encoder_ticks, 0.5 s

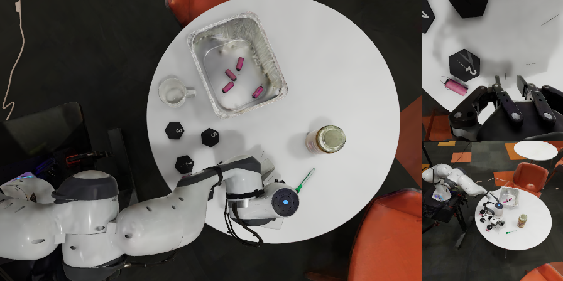R joints -22 64 9 -71 -11 134 61, 712 -192 38, -1 0 -100, 95 32 -1, 37. Camera 564 -71 1207, 2 9 -100, 96 -28 0
1802,2778,2154,1240,1918,3573,2746,37

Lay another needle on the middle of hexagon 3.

1806,2811,2149,1255,1914,3612,2749,36
